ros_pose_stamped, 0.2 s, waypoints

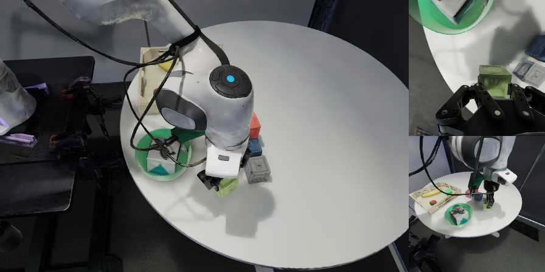R 593 -296 85, 2 1 -100, 87 50 2, 48. Camera 503 -663 783, 6 59 -80, 100 -10 1
pose: {position: {x: 0.5927, y: -0.2956, z: 0.0847}, orientation: {x: 0.501, y: 0.865, z: 0.010, w: 0.008}}
gripper: {position: 0.0485}

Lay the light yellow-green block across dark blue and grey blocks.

pose: {position: {x: 0.6401, y: -0.2507, z: 0.1146}, orientation: {x: 0.604, y: 0.797, z: 0.001, w: 0.000}}
gripper: {position: 0.0082}
